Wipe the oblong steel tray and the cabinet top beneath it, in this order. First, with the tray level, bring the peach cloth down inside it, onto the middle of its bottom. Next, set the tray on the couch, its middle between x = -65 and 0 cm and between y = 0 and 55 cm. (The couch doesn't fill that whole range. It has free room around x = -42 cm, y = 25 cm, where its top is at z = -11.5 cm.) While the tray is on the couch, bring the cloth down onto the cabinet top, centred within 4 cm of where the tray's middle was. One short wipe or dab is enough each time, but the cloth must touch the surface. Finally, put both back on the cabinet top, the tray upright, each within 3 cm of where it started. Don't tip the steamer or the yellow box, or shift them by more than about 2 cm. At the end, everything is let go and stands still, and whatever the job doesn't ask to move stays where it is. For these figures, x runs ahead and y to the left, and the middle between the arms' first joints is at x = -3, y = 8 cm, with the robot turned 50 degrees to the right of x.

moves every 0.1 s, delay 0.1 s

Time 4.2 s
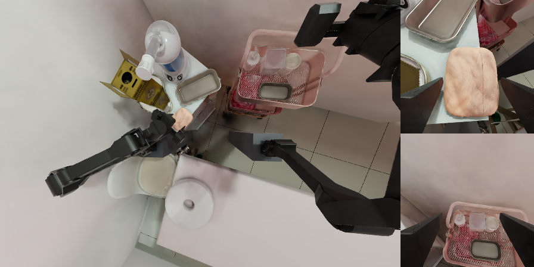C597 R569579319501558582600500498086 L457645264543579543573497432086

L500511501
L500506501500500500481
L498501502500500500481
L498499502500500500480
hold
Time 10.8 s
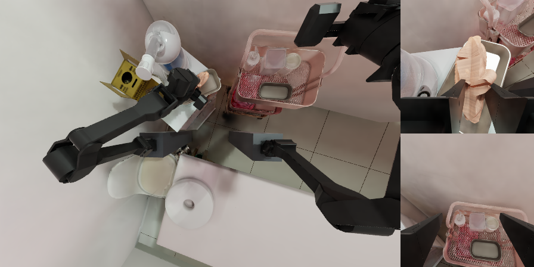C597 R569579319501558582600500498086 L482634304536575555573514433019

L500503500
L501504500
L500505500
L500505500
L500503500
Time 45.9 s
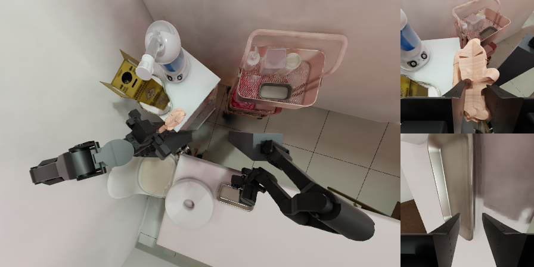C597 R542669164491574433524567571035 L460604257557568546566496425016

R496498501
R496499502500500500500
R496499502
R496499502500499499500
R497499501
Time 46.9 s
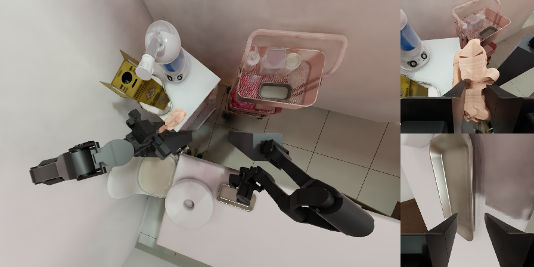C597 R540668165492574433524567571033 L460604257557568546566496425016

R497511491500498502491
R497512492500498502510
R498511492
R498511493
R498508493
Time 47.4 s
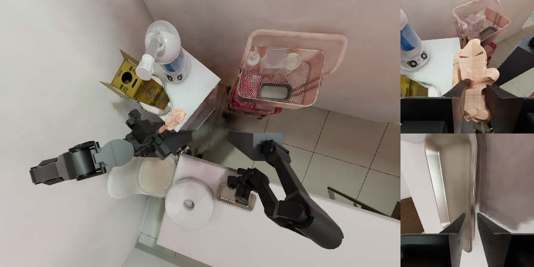C597 R539674160493573432519568571016 L460604257557568546566496425016

R499507495
R500504497
R500502499
R500501500501500500483
R500501501501500500483
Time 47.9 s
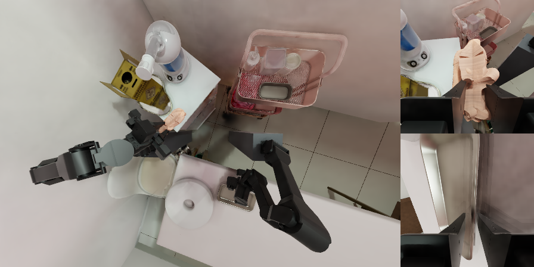C597 R539676159492573433519567571010 L460604257557568546566496425016

R500500500500500500495
hold
hold
hold
hold
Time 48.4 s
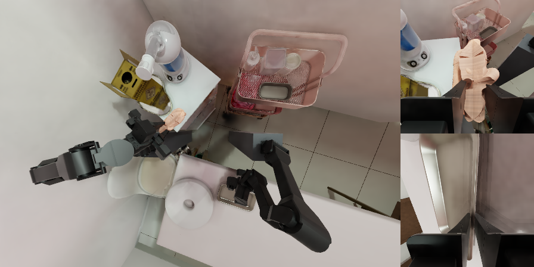C597 R539676159492574433519567571003 L460604257557568546566496425016

hold
R500490501
R499480502
R496467503500501500497
R494459502500503501497
R489454505500508501497
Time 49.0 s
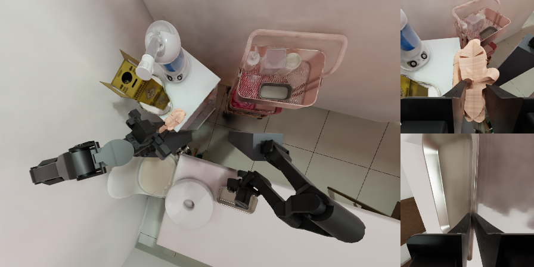C597 R538665160492574433521567572003 L460604257557568546566496425016

R485451507500512500497
R482449509499514500497
R482448508499515501497
R482448509499515501497
R483448509500515500497
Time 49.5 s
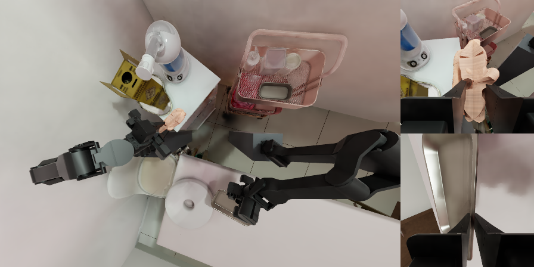C597 R530640164476574438537567565003 L460604257557568546566496425016

R484453508499513500497
R486458506499511501497
R491476504499506501497
R497491501
hold
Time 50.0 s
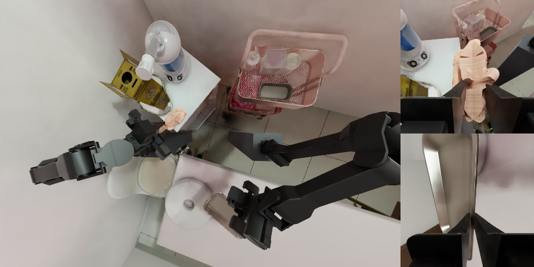C597 R525625167467574442546567559003 L460604257557568546566496425016

hold
hold
R499497499
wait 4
R497500501500502500497
R488500506501506500497
R476501513501513499497
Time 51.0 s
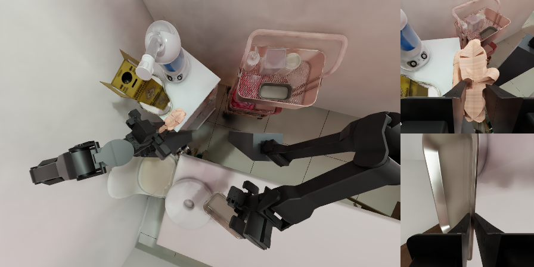C597 R524625167466574442546567558003 L460604257557568546566496425016

R464503521501519499497
R456504529501524499497
R449505540501529499497
R447505550500533499497
R446505561500536499497
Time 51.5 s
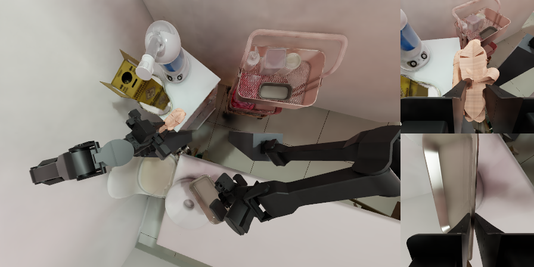C597 R504627181448576460566565537003 L460604257557568546566496425016

R449505572501539499497
R455506581501541499497
R463507588500541500497
R474507593500541500497
R485507596500541500497
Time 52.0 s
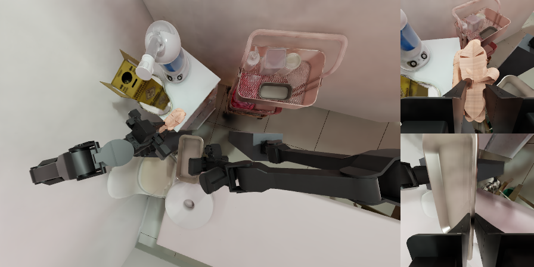C597 R482630225436576508574564482003 L460604257557568546566496425016

R495507594501540501497
R504506591501538501497
R512505583501534501497
R518504574500531501497
R521505562500527501497
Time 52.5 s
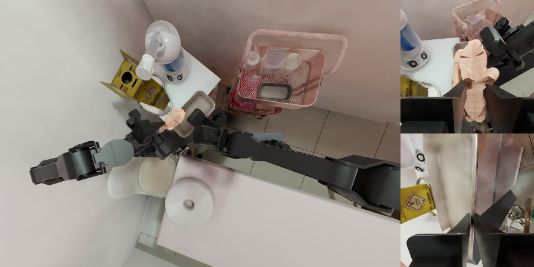C597 R484633264450575543552566445003 L460604257557568546566496425016

R519503549501522501497
R516502536501516501497
R510502521501509501497
R505502509500504500497
hold
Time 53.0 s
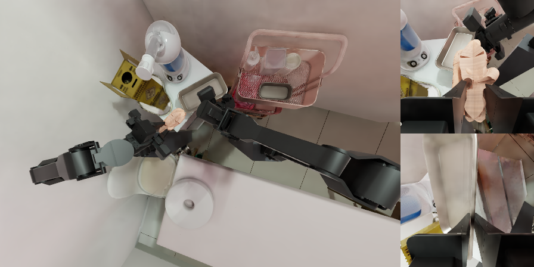C597 R492634283464574557533567434003 L460604257557568546566496425016

hold
hold
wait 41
R497503504 L499505501
R495506507 L499512503499499500490
R495507509 L498515503
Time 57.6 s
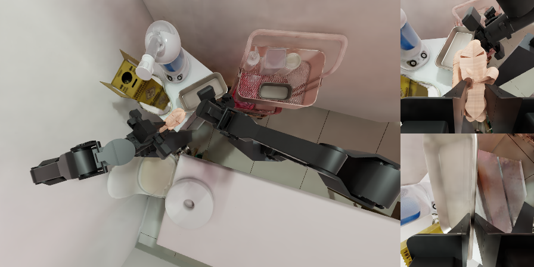C597 R491635284464574557533567433003 L460606258556569546566496425015

R494507509 L498515503498499501490
R494507509 L498515503
R495507509 L498514503498498501490
R495507509 L499514502
R494508509 L498515503498499501490
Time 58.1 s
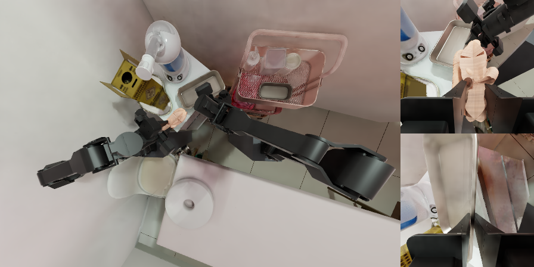C597 R488640289464574556533567433003 L460614260554571545568495427015

R494508509 L498515503498499501490
R494507510 L498514502
R494507509 L498514503499499501490
R495509508 L498514503498499501490
R496509506 L498514503498498501490
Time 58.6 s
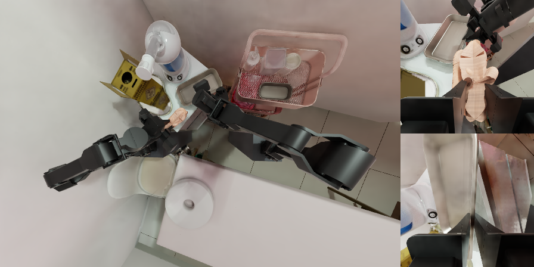C597 R486644293464574556533567433003 L459621261552573544569494428015

R497509504 L498515502
R499507502 L498515502498499501490
R500507500 L498515503498499501490
R501505500 L499514503498499501490
R500503499 L498515503498499501490
